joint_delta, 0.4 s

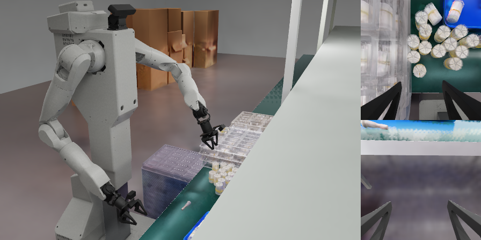R joints 31 -5 0 82 -5 16 -2, 347 -262 -53, 92 -3 -39, -3 -100 1, 89. L joints 42 57 -75 -105 106 25 -51, 542 234 168, 44 -2 -90, -1 -100 2, 63. Torso joints -182. Base. Camera 1109 -1407 955, -40 85 -34, 90 43 0

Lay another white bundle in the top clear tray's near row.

R500500500500500500500499 L517430500558567549448501 B500500499
